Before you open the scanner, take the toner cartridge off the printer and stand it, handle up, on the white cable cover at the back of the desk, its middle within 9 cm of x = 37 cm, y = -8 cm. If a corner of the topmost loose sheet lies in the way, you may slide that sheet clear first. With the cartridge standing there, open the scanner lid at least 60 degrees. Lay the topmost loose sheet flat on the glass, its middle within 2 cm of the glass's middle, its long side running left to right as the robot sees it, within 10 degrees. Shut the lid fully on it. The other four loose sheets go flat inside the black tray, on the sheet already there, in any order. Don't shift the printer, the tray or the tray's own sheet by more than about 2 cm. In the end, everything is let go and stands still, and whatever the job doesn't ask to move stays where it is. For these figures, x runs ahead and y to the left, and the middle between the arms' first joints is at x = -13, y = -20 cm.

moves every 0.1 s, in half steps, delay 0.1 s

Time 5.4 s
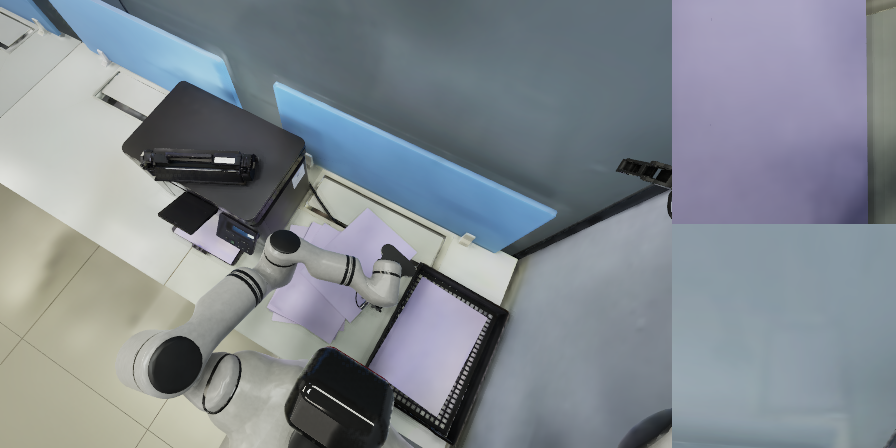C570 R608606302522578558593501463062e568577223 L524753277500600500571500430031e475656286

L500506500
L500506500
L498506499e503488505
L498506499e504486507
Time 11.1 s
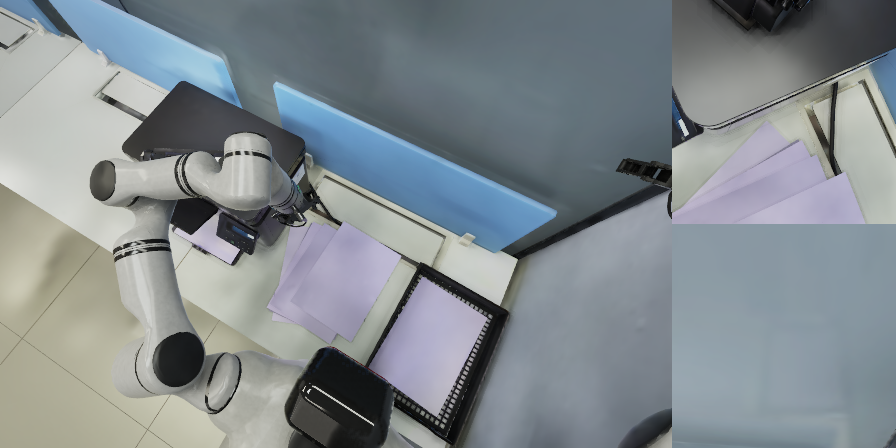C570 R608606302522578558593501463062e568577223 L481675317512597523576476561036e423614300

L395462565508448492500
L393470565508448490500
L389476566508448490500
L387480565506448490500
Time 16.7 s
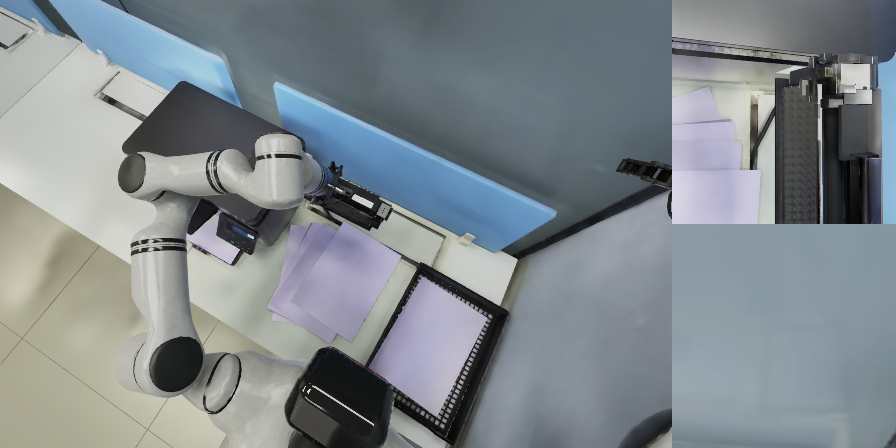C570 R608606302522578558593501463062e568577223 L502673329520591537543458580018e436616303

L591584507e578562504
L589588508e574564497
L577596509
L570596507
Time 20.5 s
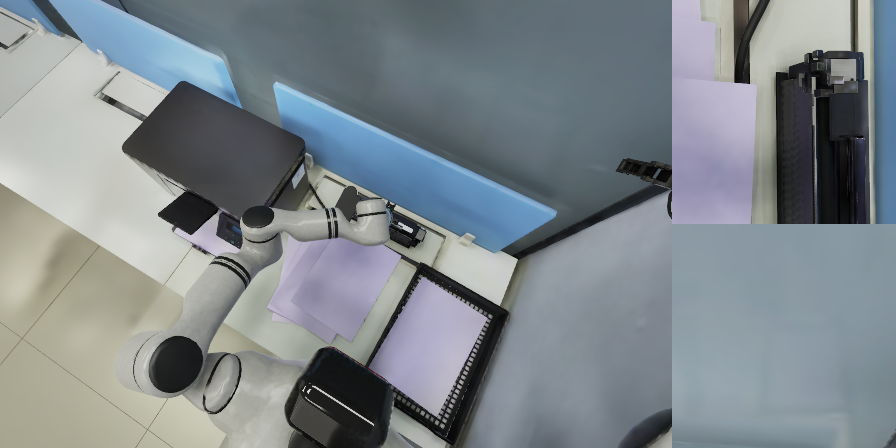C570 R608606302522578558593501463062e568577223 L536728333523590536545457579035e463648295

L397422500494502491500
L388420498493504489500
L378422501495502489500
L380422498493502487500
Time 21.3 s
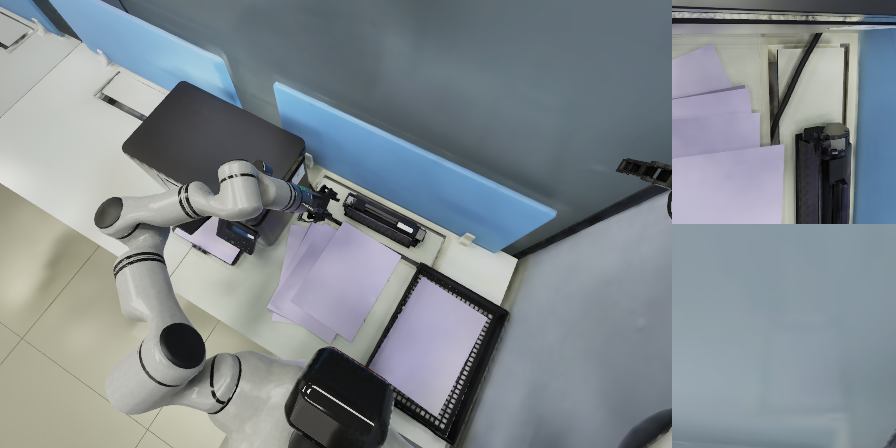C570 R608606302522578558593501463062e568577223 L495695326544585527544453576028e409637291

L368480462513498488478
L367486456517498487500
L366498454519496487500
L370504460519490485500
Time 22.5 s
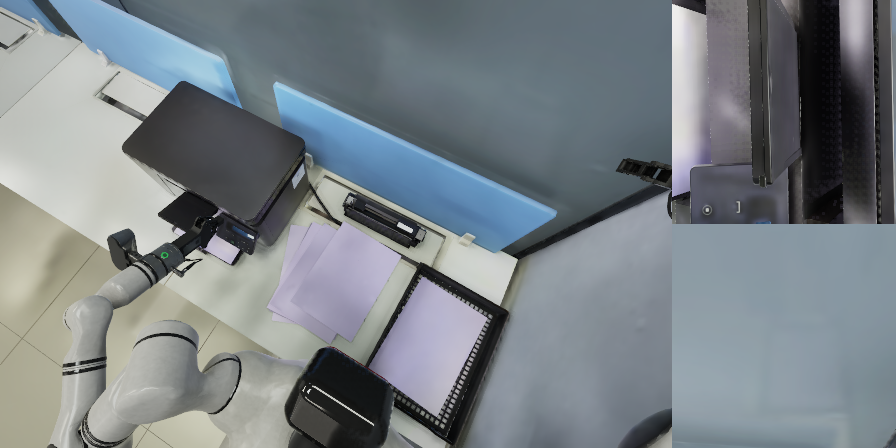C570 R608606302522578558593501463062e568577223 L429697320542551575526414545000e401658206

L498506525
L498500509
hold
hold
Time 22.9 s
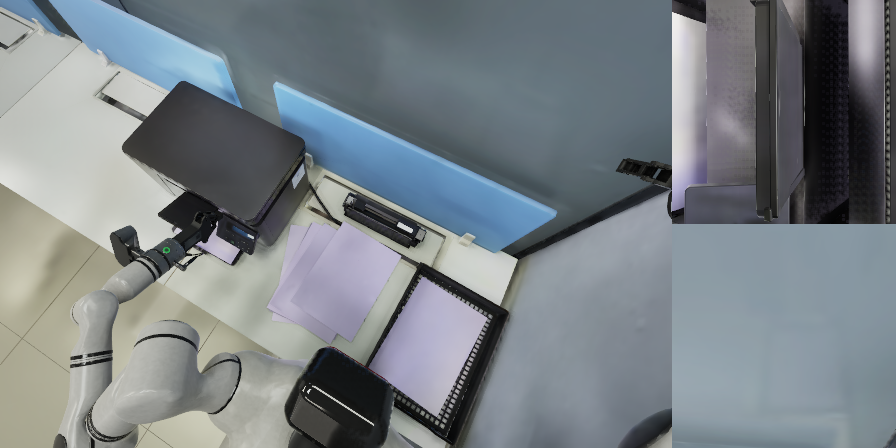C570 R608606302522578558593501463062e568577223 L428698323542550576524414544000e402660208

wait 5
L499500502
L501500504
L503500503
L503500503
L505500503
L505500503
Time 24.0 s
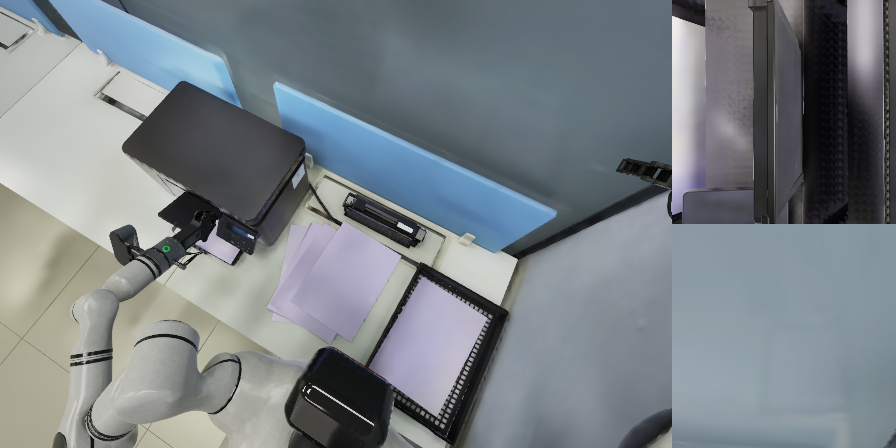C570 R608606302522578558593501463062e568577223 L428698324541550576524414544000e401660209

L505500503
L505500505
L505500505
L505500503
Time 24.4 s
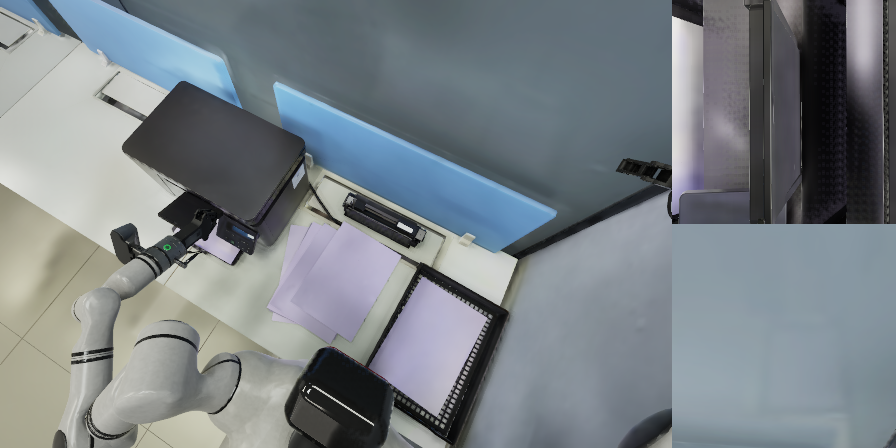C570 R608606302522578558593501463062e568577223 L428698325541550576524414544000e401660209

L505500503
L505500503
L507500502
L507500502
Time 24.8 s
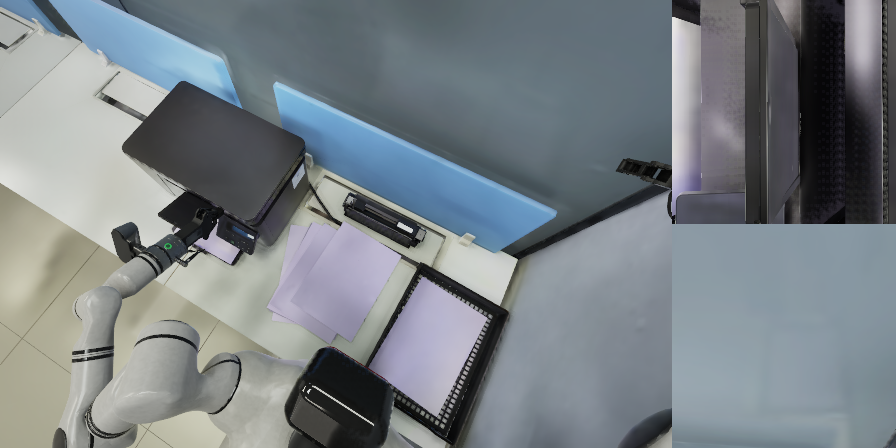C570 R608606302522578558593501463062e568577223 L429698326541550576524414544000e401661210

L505500505
L500500500
L500500500
hold
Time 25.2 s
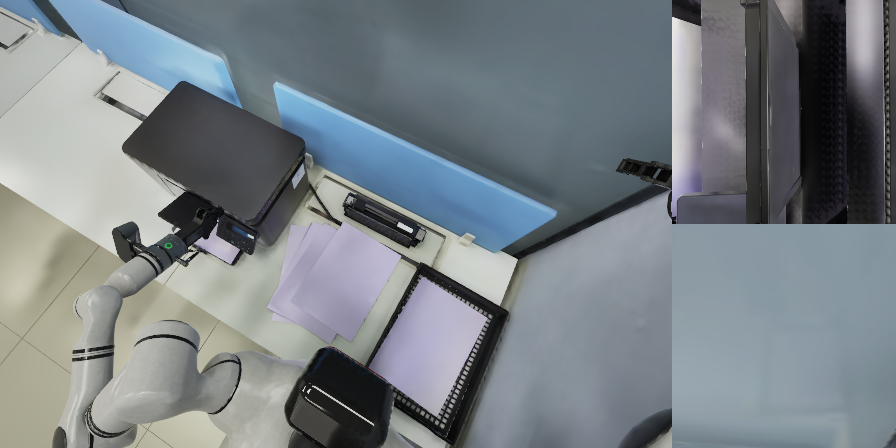C570 R608606302522578558593501463062e568577223 L428699326541551576524414544000e401661210

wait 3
L502500501
L503500503
L503494505
L505486505
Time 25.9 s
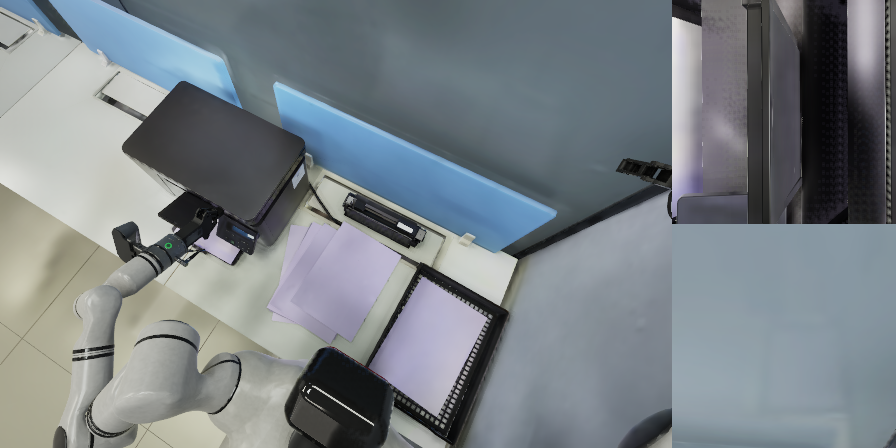C570 R608606302522578558593501463062e568577223 L428699326541551576524414545000e400661211

L506480507
L506478509
L507474511
L507472513
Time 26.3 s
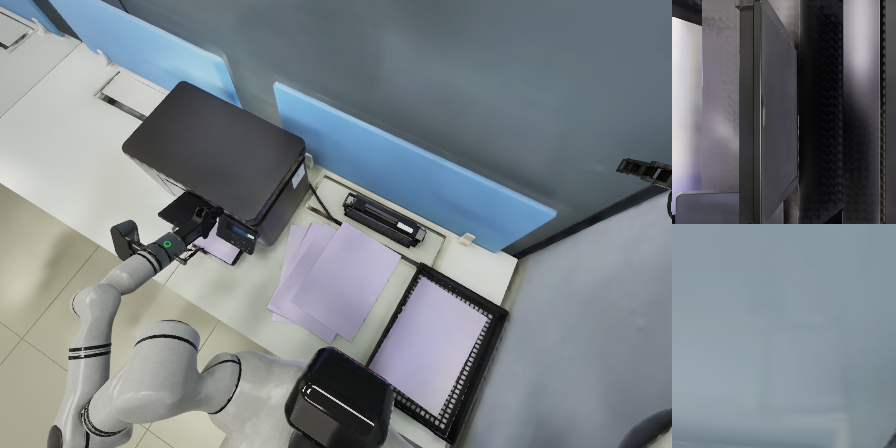C570 R608606302522578558593501463062e568577223 L428698326541552575525415546000e399659211

L510470514
L506476509
L504482507
L502490506
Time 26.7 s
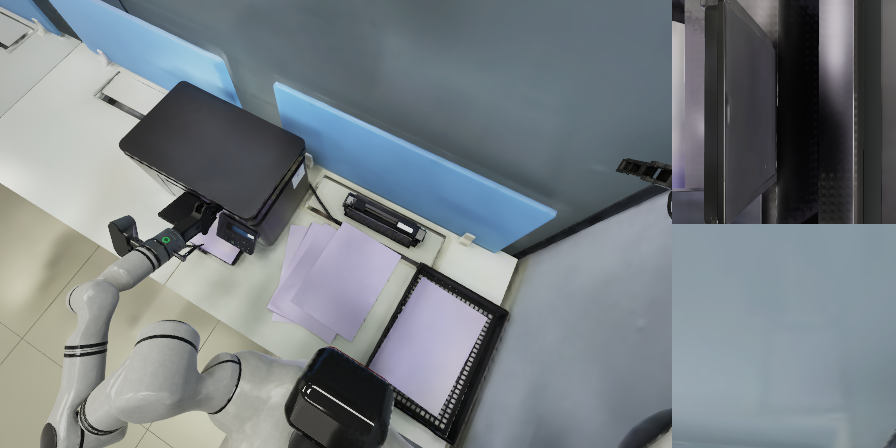C570 R608606302522578558593501463062e568577223 L429694327541551575524414545000e397658212

L502492506
L503492505
L501492504
L501492504
L501494504
L501494504
L506482507
L508470508
L509460512
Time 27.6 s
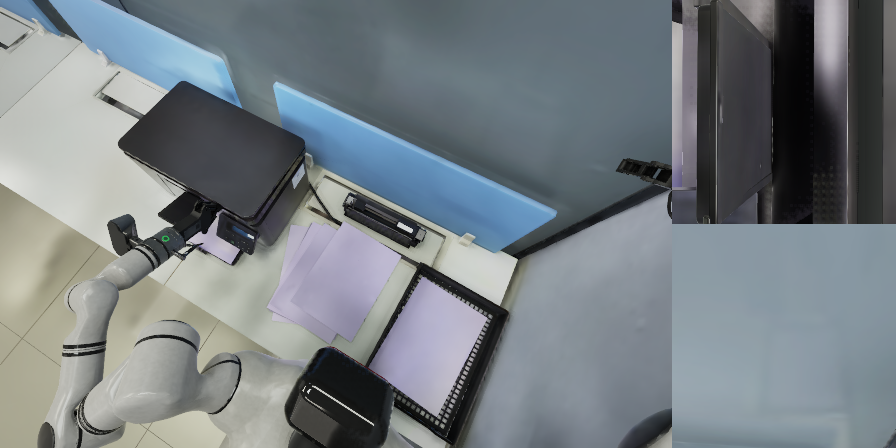C570 R608606302522578558593501463062e568577223 L430692327541552575524414546000e396657213

L512454513
L512446515
L512442515
L513434519
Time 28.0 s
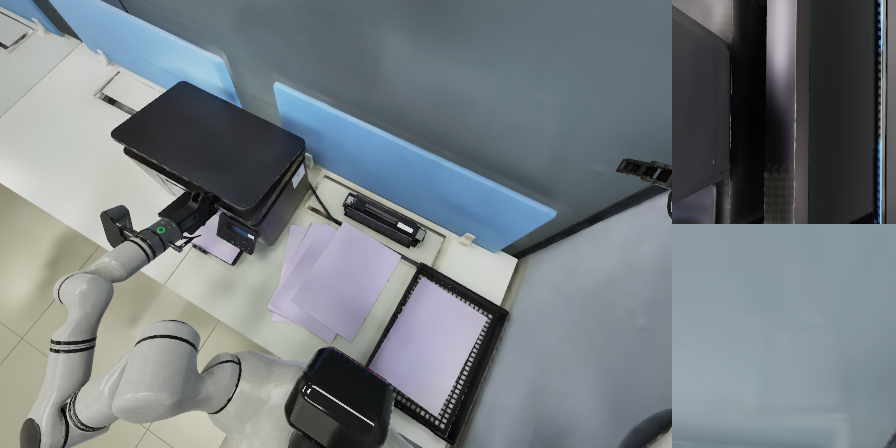C570 R608606302522578558593501463062e568577223 L431683330541550576523414545000e392653216

L516430523
L520424530
L521422534
L525422541
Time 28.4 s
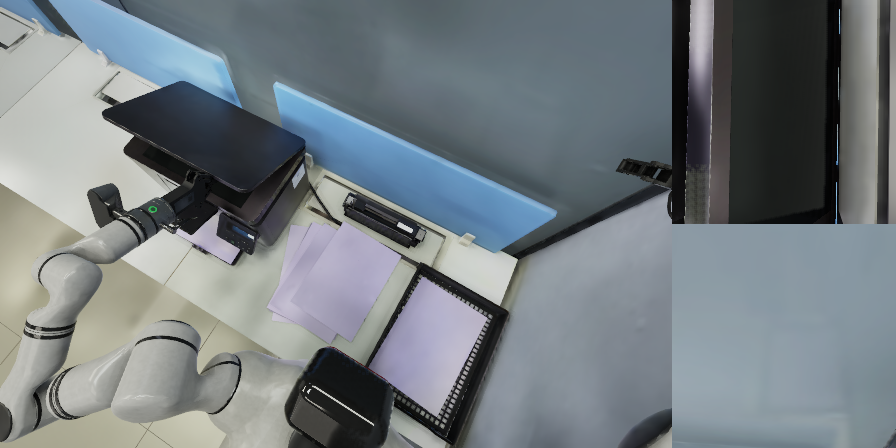C570 R608606302522578558593501463062e568577223 L434668335541550576522413545000e385643225

L529426546
L533428553
L534430557
L535434561
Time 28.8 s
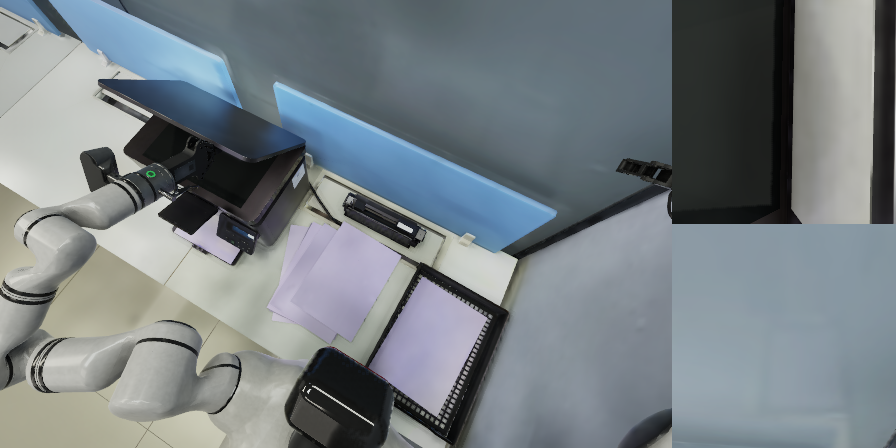C570 R608606302522578558593501463062e568577223 L440653345541550576522414545000e380631240

L536440565
L536446565
L536450565
L535456561
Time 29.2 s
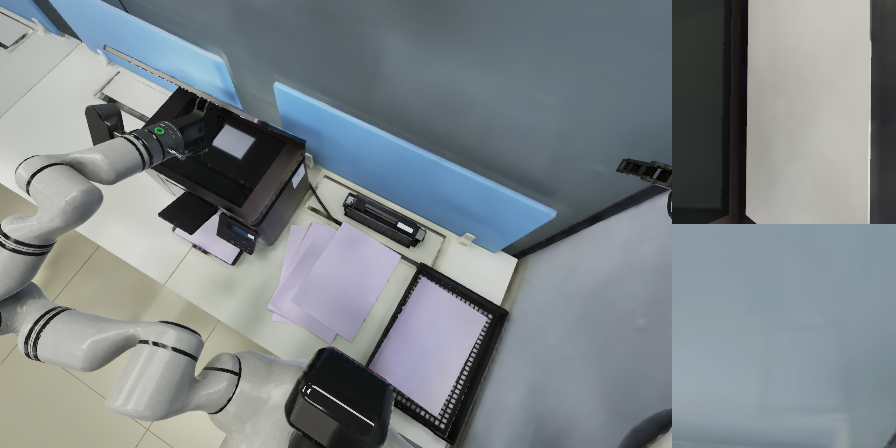C570 R608606302522578558593501463062e568577223 L447643358541551575523414545000e382619256

L534462557
L530468550
L528472544
L525476541
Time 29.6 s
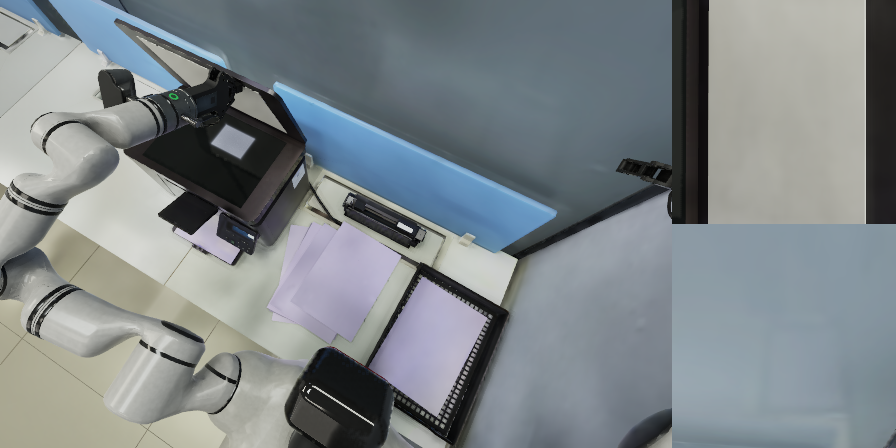C570 R608606302522578558593501463062e568577223 L452637369541551575524414545000e387612267

L524478537
L514484521
L506490507
hold
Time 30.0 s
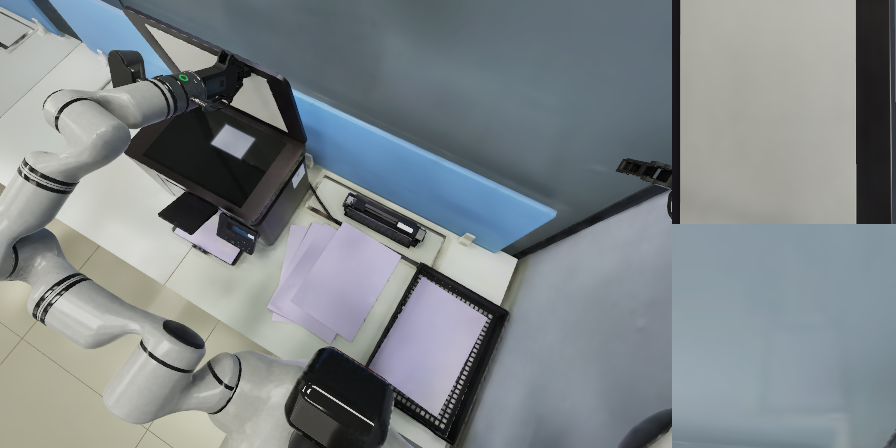C570 R608606302522578558593501463062e568577223 L456634375542550576524414544000e390609272

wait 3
L499506457489504507500
L501514411481510513500
L509532392476516519530
L513546393475518521530
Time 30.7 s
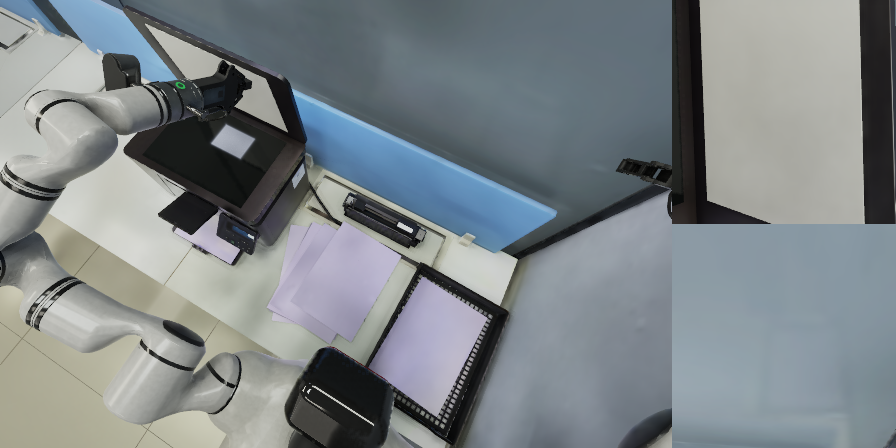C570 R608606302522578558593501463062e568577223 L458635363543558569531419549004e390606270

L537552397476524525522
L555560403474530527505
L570558405477534529500
L579554405478536528500
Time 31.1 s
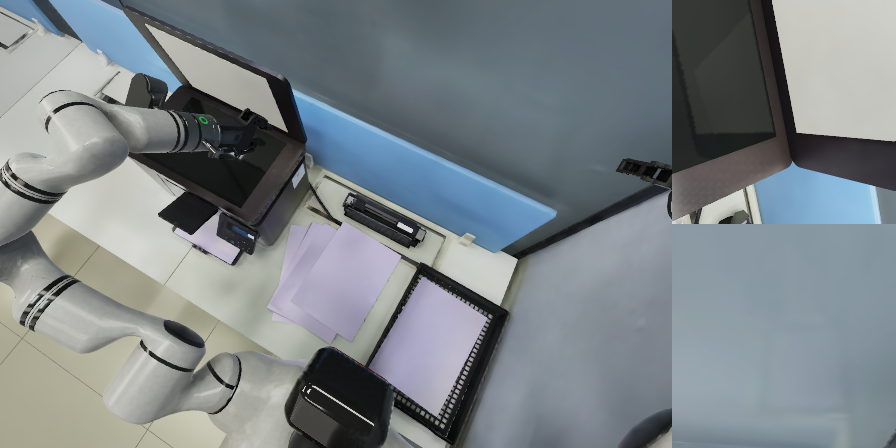C570 R608606302522578558593501463062e568577223 L466647342541577548554437555029e393599271

L583552406480540528500e562490573
L587546407482542527500e577522596
L590560410482542525500
L587568415484542525500
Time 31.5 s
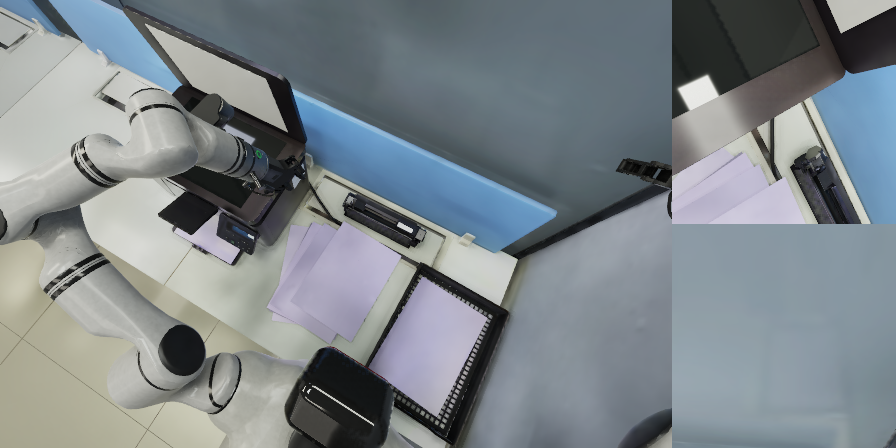C570 R608606302522578558593501463062e568577223 L481661324533591525579459546029e407597285

L579580422485540522500
L576588426489542521500
L570600434493542520500
L569604439494542518500
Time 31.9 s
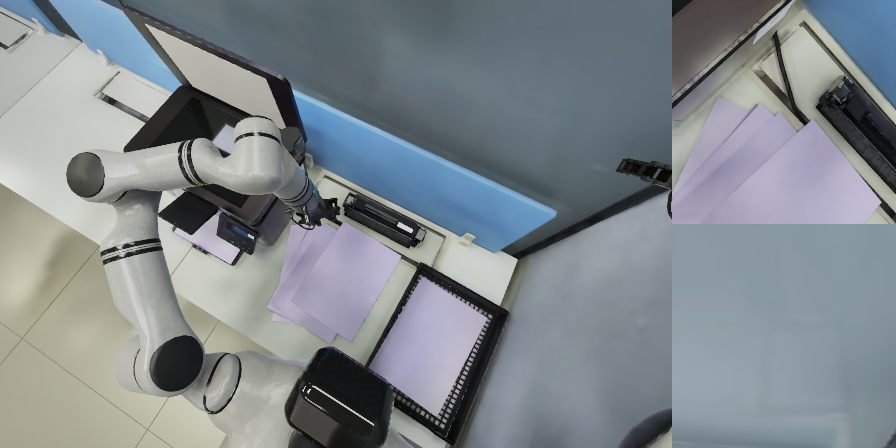C570 R608606302522578558593501463062e568577223 L497678309521597509594477524029e427606299

L566610443496542516500
L566612445497544513500
L564614446497542513500e603582500
L564614446498542515500e606582487
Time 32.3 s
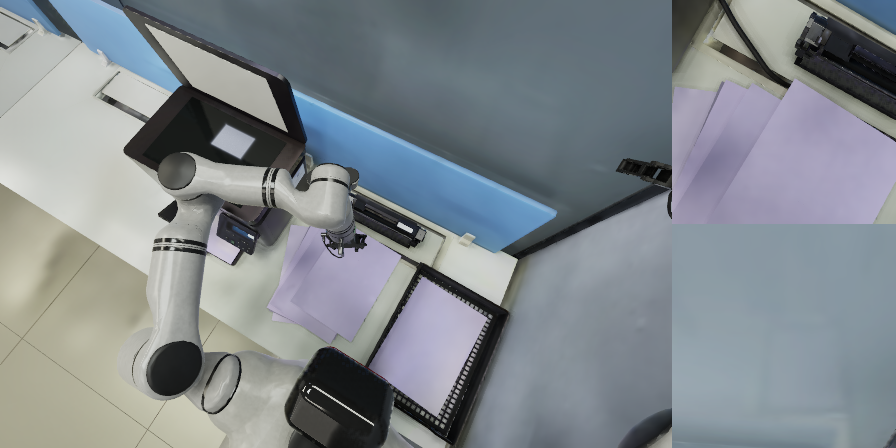C570 R608606302522578558593501463062e568577223 L510700300512599503599488495029e448619303

L556616444498542515500
L558610444497538513500
L546602449498532509500
L541594450498530507500
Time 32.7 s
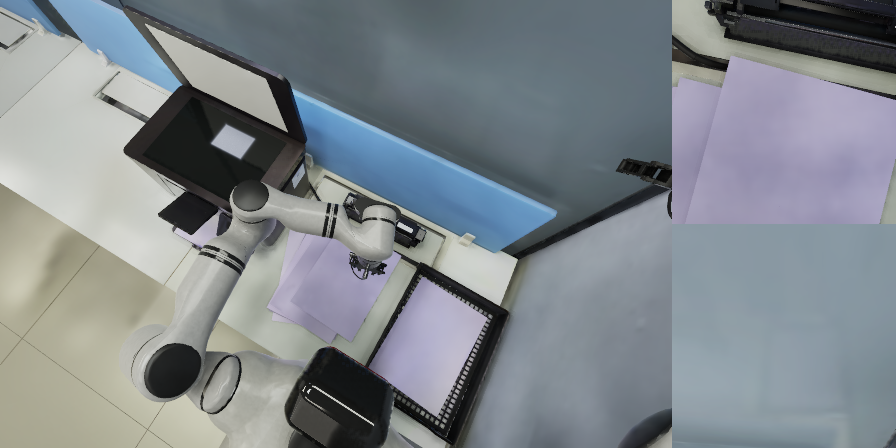C570 R608606302522578558593501463062e568577223 L522723291503600501595497468029e468633299

L530590457498524507500
L528584457499520504500
L520582460499518502500
L517578462498518501500e526554456
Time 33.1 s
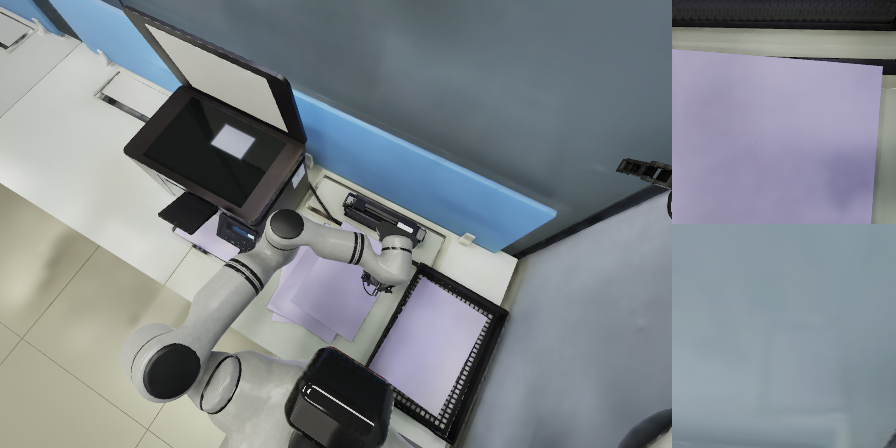C570 R608606302522578558593501463062e568577223 L528741284500600501588500453029e478643290

L508546475498510501500
L498518484
L497502497
L496502499
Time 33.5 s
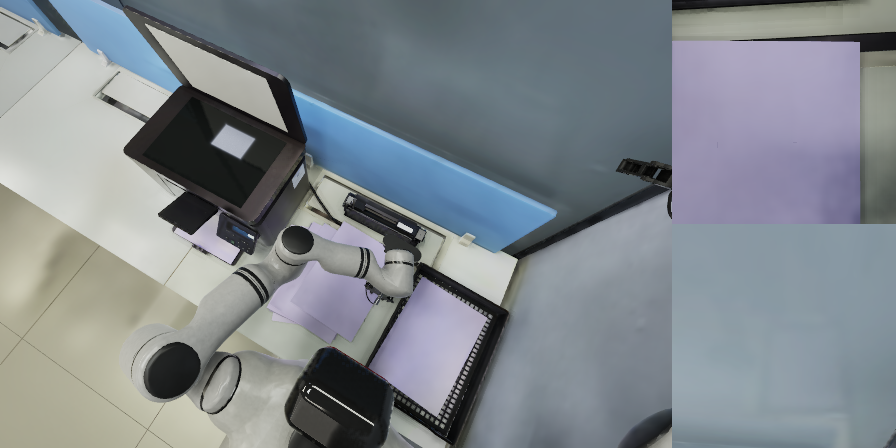C570 R608606302522578558593501463062e568577223 L530749281500600500585500447029e481649286

L496502499
L496502499
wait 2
L498512501
L500524500
L501526496
L501522496
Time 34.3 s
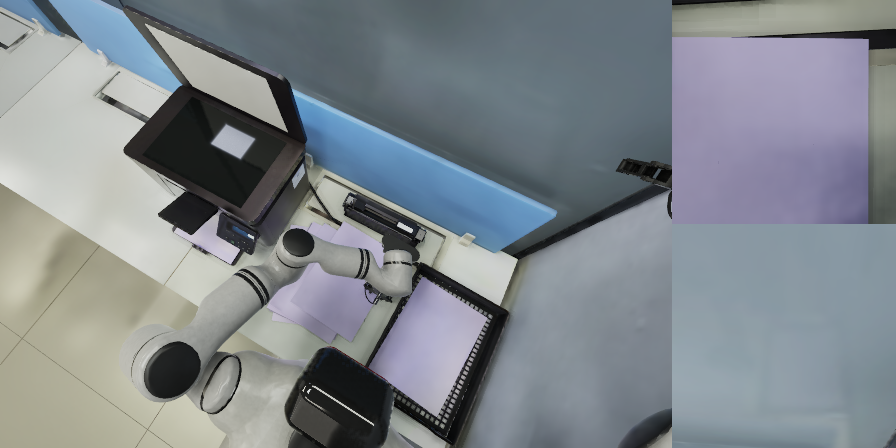C570 R608606302522578558593501463062e568577223 L530752281500600500585500448029e481650285

L499512498500500500470
L499504498500500500470
L501500498500500500483
L501500498500500500492
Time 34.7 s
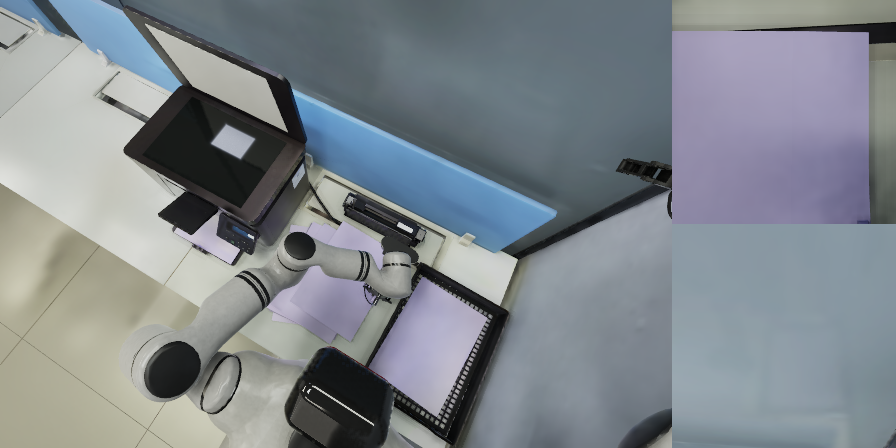C570 R608606302522578558593501463062e568577223 L530754281499600500585500447009e482651284

L502500499500500500492
L500500500500500500492
L500484500
L498470501
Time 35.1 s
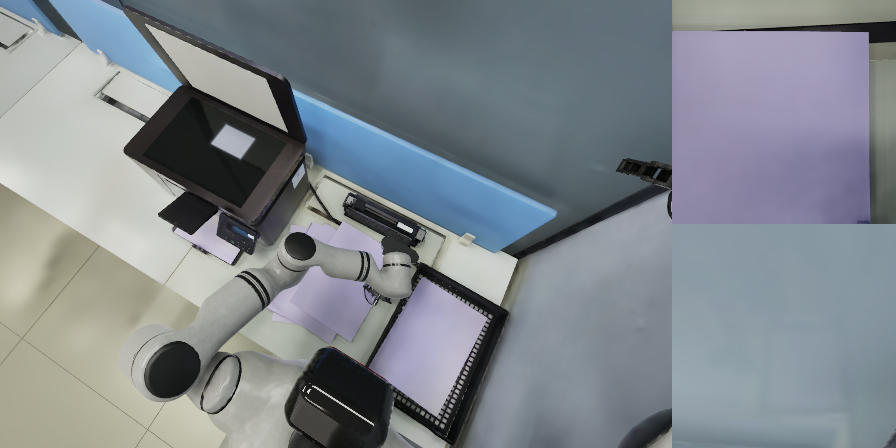C570 R608606302522578558593501463062e568577223 L530753280499600500585500447009e482651284

L496462507
L496462507
L498478507
L499492504
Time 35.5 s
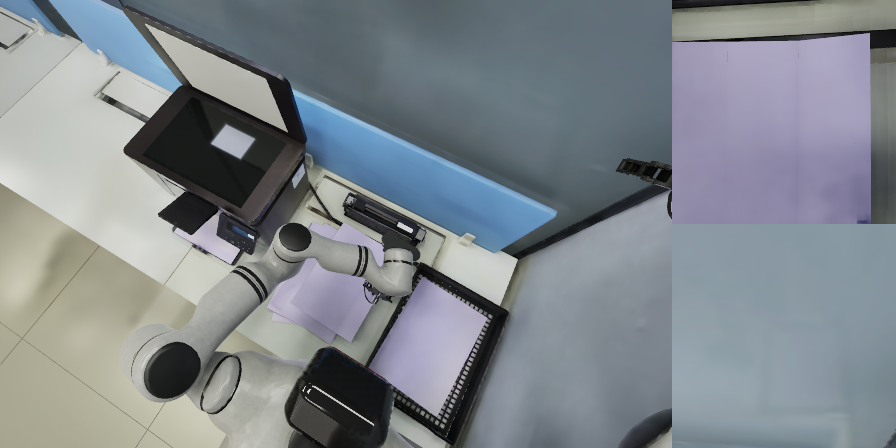C570 R608606302522578558593501463062e568577223 L529747281500600500585500447009e480648287

hold
hold
hold
L480456511500492500492
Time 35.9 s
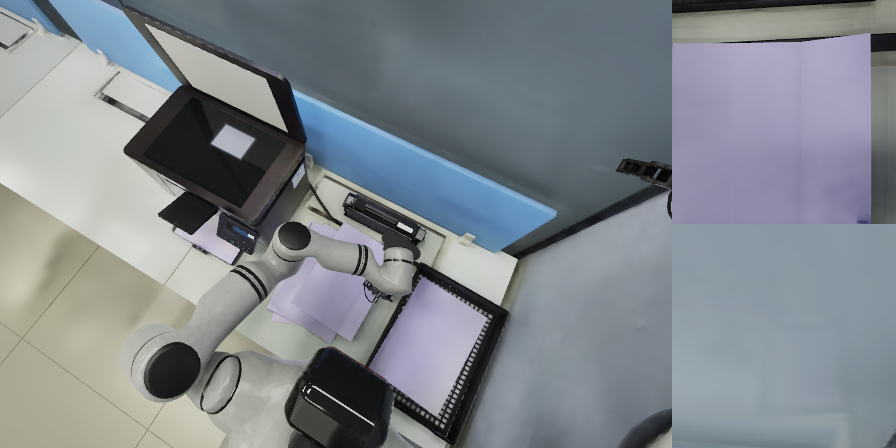C570 R608606302522578558593501463062e568577223 L529746281500600500585500447009e479646288

L460412523500484500492
L451394542502482499492
L451394542502480499492
L454390539501478498492
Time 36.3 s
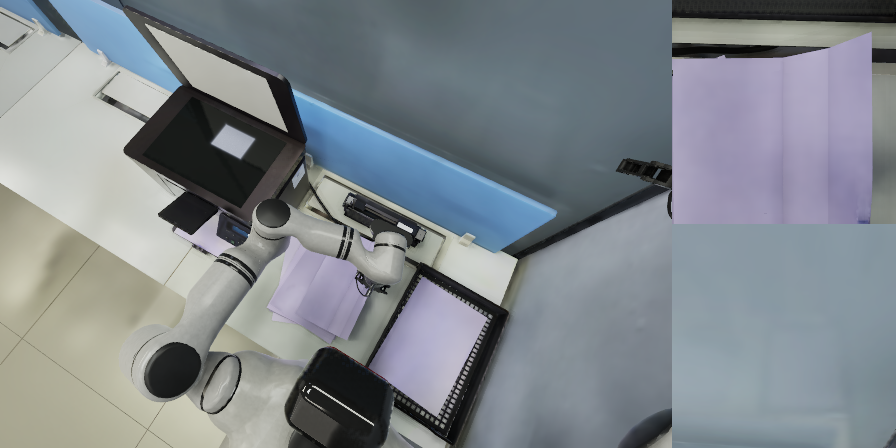C570 R608606302522578558593501463062e568577223 L522729284500600499590500456009e472638296

L456388538501478496492
L460384537501478496492e444452525
L464382534498476494492e449452518
L462384530498476494492
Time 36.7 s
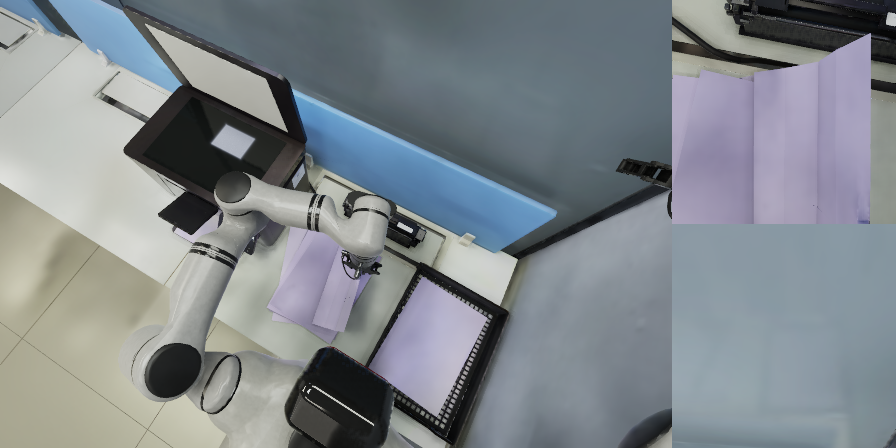C570 R608606302522578558593501463062e568577223 L515705290504600499596496471009e461626302

L463382532500474494492
L466380529502474493492
L466380528502474491492
L466380528501472489492
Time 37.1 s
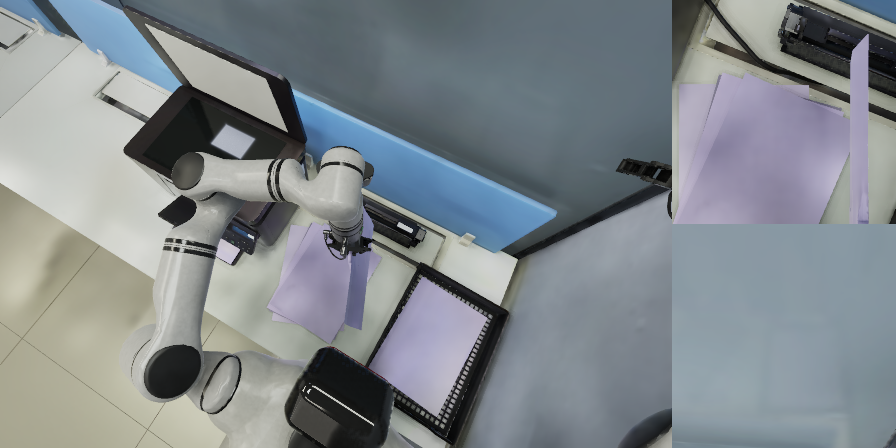C570 R608606302522578558593501463062e568577223 L508680295510600499599490489009e451614303

L466380528501468489492
L467382525501466489492
L467382523503466487492
L462386522503466487492
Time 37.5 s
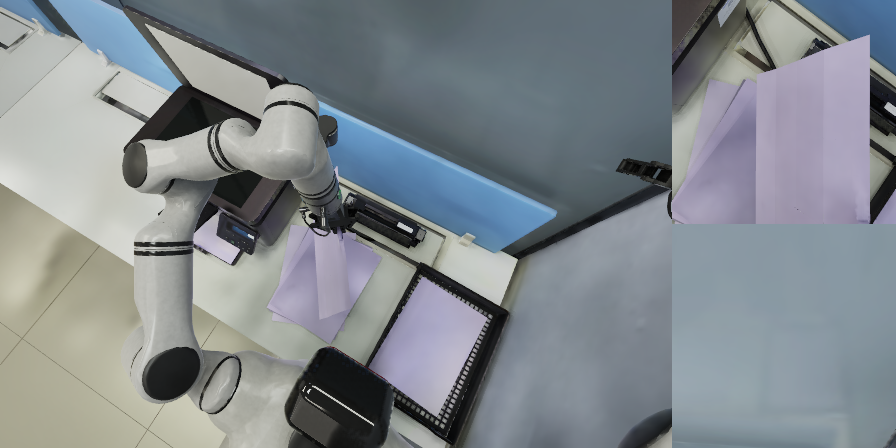C570 R608606302522578558593501463062e568577223 L501656300517598502598482513009e442601300

L460390523503466489492
L444420529505466488492e436446461
L426448534506466490492e412460457
L404474546504462493492
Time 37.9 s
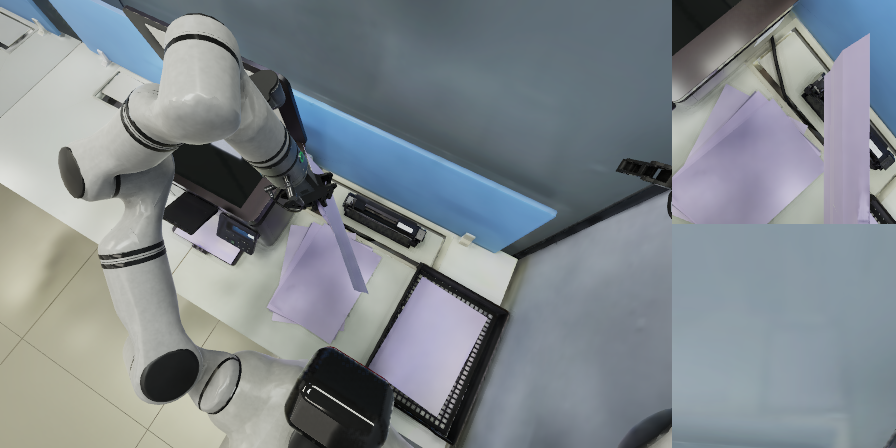C570 R608606302522578558593501463062e568577223 L491637305524597510590474535009e432590293

L399488547504462493492
L391496549504462493492
L391498549504464493492
L387502548503466497492
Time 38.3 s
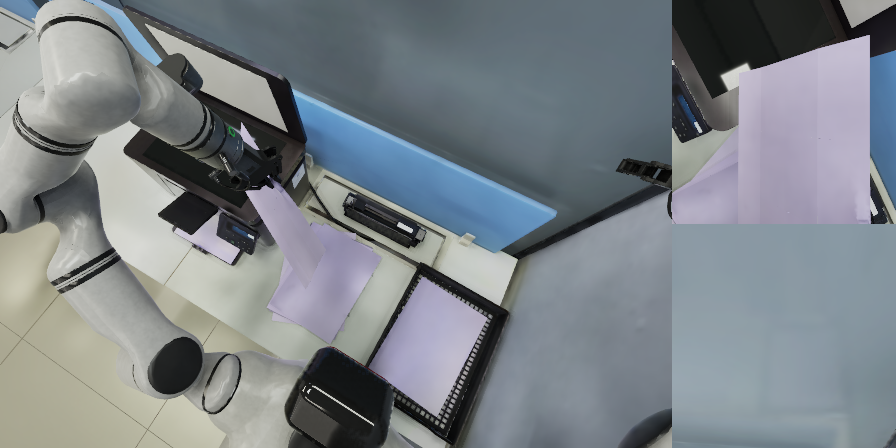C570 R608606302522578558593501463062e568577223 L471634314526595519577468555009e413587283

L386502546503468497492
L395502542501474498492e470448394
L425506528501482502492e496450422
L424498532501482502492
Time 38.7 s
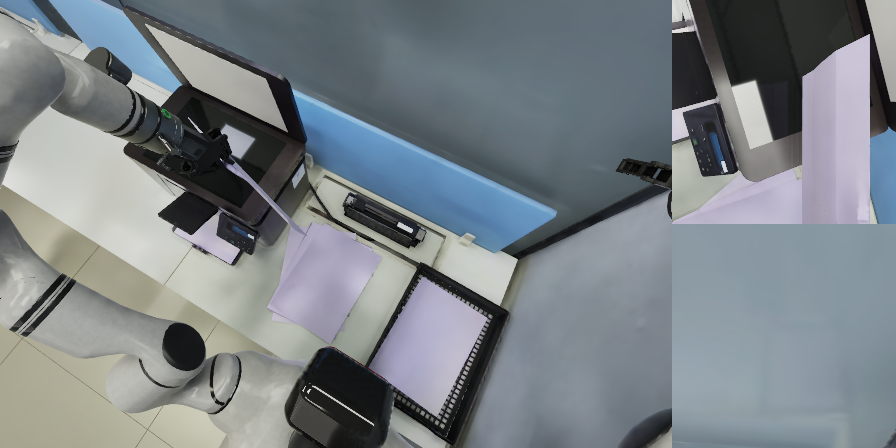C570 R608606302522578558593501463062e568577223 L450635322524594524566466567009e403582266

L448498522504488499492e467546523
L431506522503486497492e449578542
L429484537513490493492e437600552
L394486555513484493492e432614563
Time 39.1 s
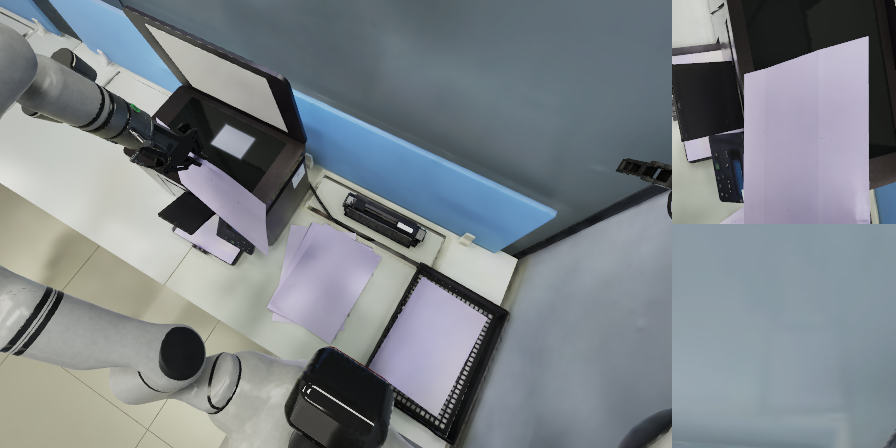C570 R608606302522578558593501463062e568577223 L436638326520595525559468574009e403578260

L379488560513482493492e434616571
L374492564513482493492e439616574
L376494563513482493492e447612580
L408512559513486495492e436626572
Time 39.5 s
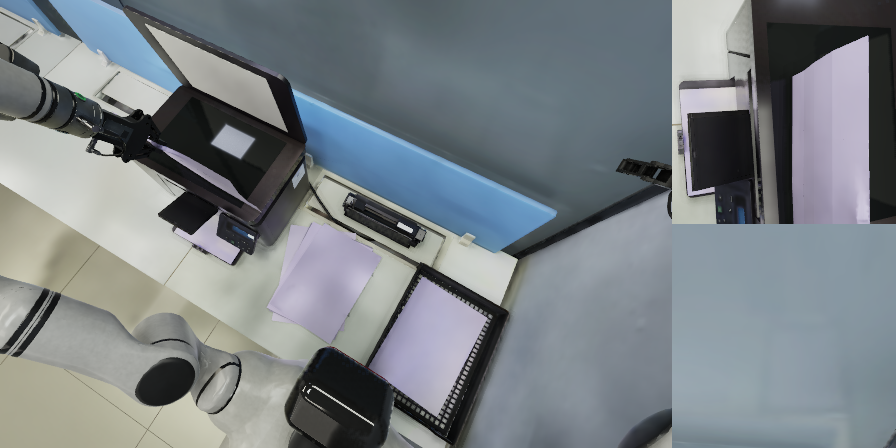C570 R608606302522578558593501463062e568577223 L416639333519593530548464580009e401580259

L437524558515490496492e421642562
L481540563519496493492e407666555
L507570566516500492492e409678557
L534596582514502490492e441660567
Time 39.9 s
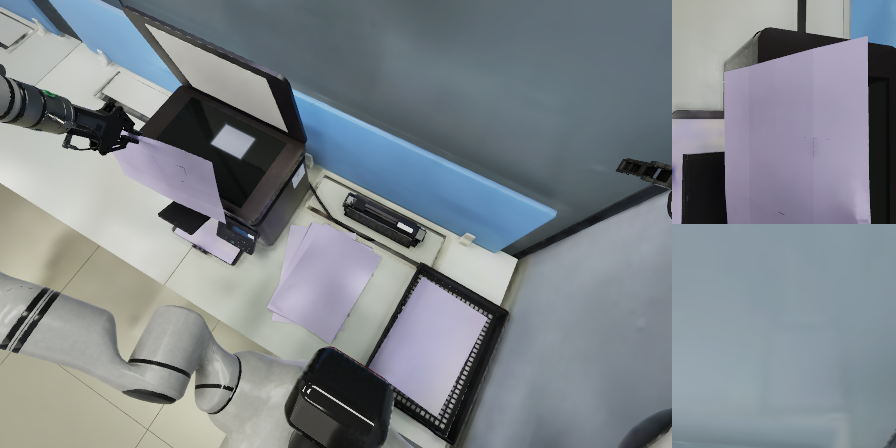C570 R608606302522578558593501463062e568577223 L405642340518591538542458580009e396587261

L557584591513504488492e480612559
L551558578512504491492
L539544568513502495492e503570543
L537538569513500495492e503606557
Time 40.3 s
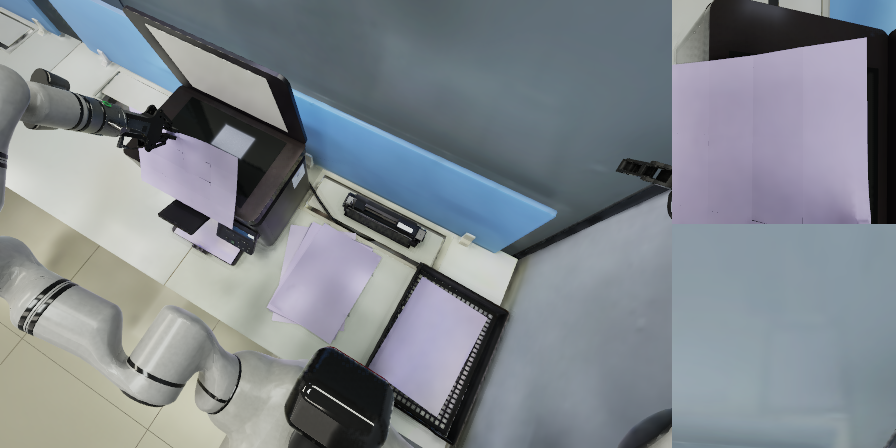C570 R608606302522578558593501463062e568577223 L413659356524586545540449576009e390602268

L533548564507500494492e506630569
L531552562503502495492e513644581
L531554564499504496492e526654592
L533566572496504499492e539662603
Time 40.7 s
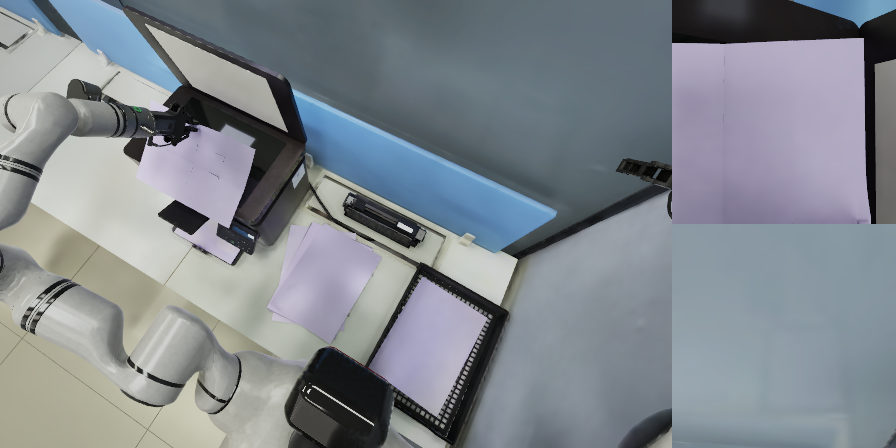C570 R608606302522578558593501463062e568577223 L419667366527579555538439570009e389605268

L543580584495504497492e553668614
L552596602e569678629
L561608608491506498492e584680641
L567608623491506498492e602678653
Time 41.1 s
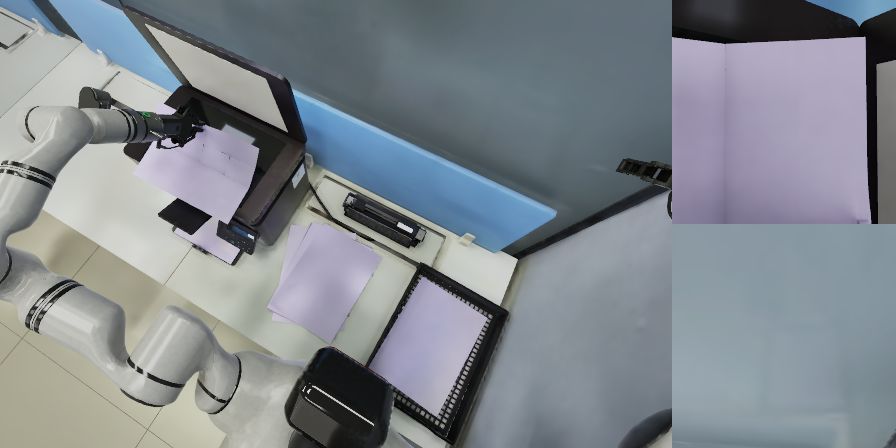C570 R608606302522578558593501463062e568577223 L419671369527577558536436568009e388608269

L576624639491506498492e620684667
L582634648491506498492e631686677
L587642659491506498492e644688686
L587642657491506498492e644688686
L587644657491506498492e644688686
L587644657491506498492e644688686
L587644657491506498492e644688686
L587644657491506498492e644688686
L587644657491506498492e644688686
L587644657491506498492e644688686
L587644657491506498492e644688686
L587644657491506498492e644688686
L587644657491506498492e644688686
L587644657491506498492e644688686
L587644657491506498492e644688686
L587644657491506498492e644688686
L587644657491506498492e644688686
L587644657491506498492e644688686
L587644657491506498492e644688686
L587644657491506498492e644688686
L587644657491506498492e644688686
L587644657491506498492e644688686
L587644657491506498492e644688686
L587644657491506498492e644688686
L587644657491506498492e644688686
L587644657491506498492e644688686
L587644657491506498492e644688686
L587644657491506498492e644688686
L496498499500500500492e499496498
L482488494500496500492e497488490
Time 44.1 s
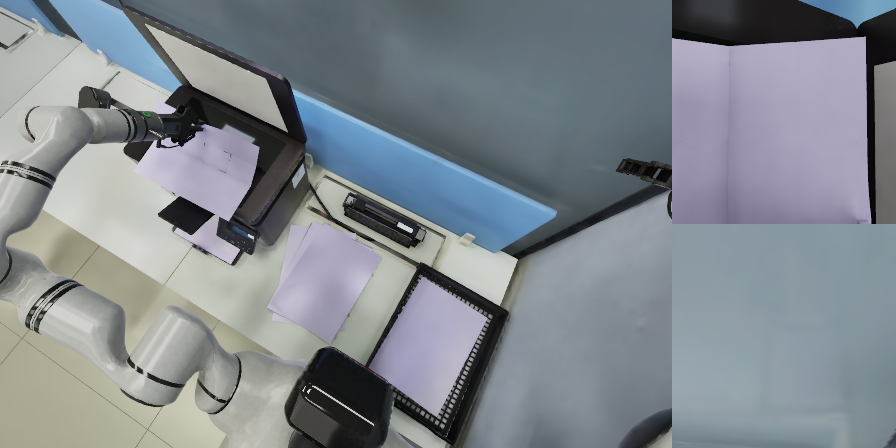C570 R608606302522578558593501463062e568577223 L420671369527577558536436568009e388608268

L460478488501492502492e497476480
L445468481499490504492e499464471
L438462477500490506492e504452468
L437454473500490508492e510444466
